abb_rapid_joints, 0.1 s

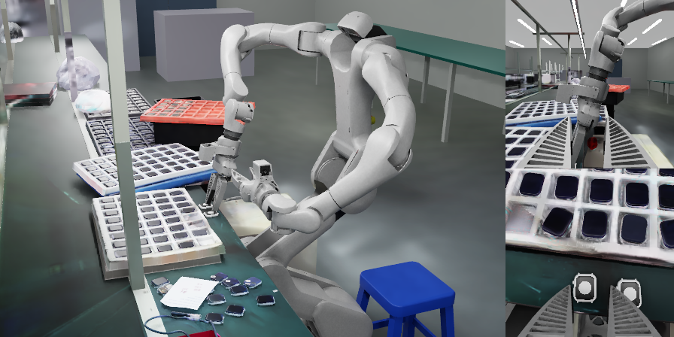R joints 11 -52 -131 -125 135 -4 -54, 441 -144 39, 30 3 -95, 10 -100 -1, 52. L joints 51 62 76 -83 -66 -39 -64, 388 28 207, 0 -100 1, -100 0 0, 49. Camera 950 1690 861, -32 -88 -34, -94 34 0
T_ROB_R: MoveAbsJ [10.9,-51.9,-131.3,-125.3,134.9,-4.4,-54.3], vmax, fine, tool0;
T_ROB_R: g_MoveTo 52.1;
T_ROB_L: MoveAbsJ [50.9,62.3,76.2,-83.4,-66.0,-38.9,-63.7], vmax, fine, tool0;
T_ROB_L: g_MoveTo 48.6;

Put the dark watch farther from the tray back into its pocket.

T_ROB_R: MoveAbsJ [16.1,-59.3,-134.4,-127.5,132.6,-9.6,-52.2], vmax, fine, tool0;
T_ROB_R: g_MoveTo 53.6;
T_ROB_L: g_MoveTo 49.7;
